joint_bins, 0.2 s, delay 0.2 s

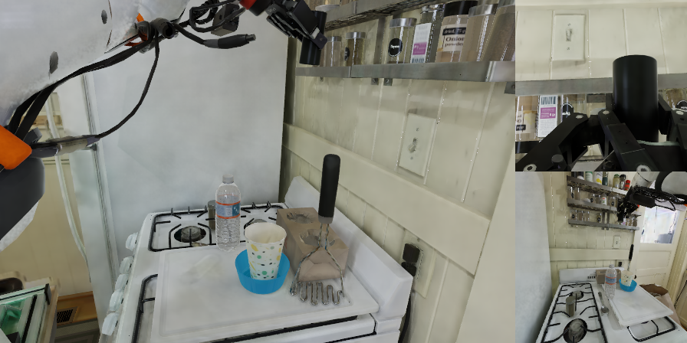R joints 102 -75 -52 -116 -103 98 55, 645 -31 568, 82 -13 -56, 19 98 4, 38. Camera 266 -540 513, 44 84 -32, 89 -45 3

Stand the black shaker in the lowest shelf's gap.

128 128 128 128 128 128 128 0
